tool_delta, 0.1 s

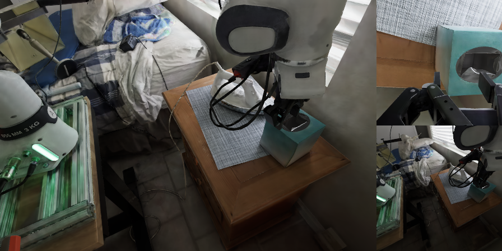R 208 384 344, 16 98 10, 84 -19 51, 54. Camera 561, -9 73 67, 99 13 0

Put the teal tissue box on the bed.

R502499507500500503500
